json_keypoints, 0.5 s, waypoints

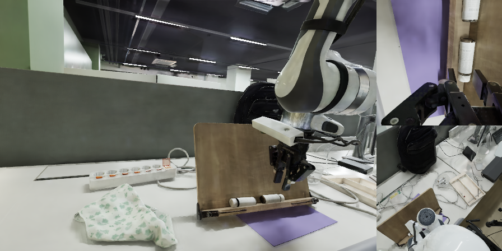R 401 -144 102, 17 -2 -99, 98 -9 17, 30. Camera 44 310 308, 91 -39 -12, -39 -92 7
{"arm": {"points": [380.7, -142.2, 220.8, 376.0, -142.0, 98.3, 425.2, -146.6, 106.6]}}

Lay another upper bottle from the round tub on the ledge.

{"arm": {"points": [362.2, -341.8, 233.8, 353.6, -340.8, 111.5, 403.2, -346.1, 118.4]}}
